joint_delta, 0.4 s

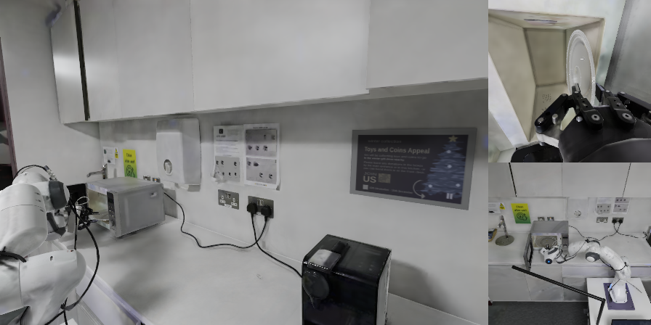R joints 78 50 -8 -74 -87 124 30, 750 -420 77, 17 -95 -26, -5 26 -97, 33. Camera -760 80 555, 63 -77 -13, -78 -63 -1

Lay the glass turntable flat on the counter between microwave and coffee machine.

R498506503499505505501501
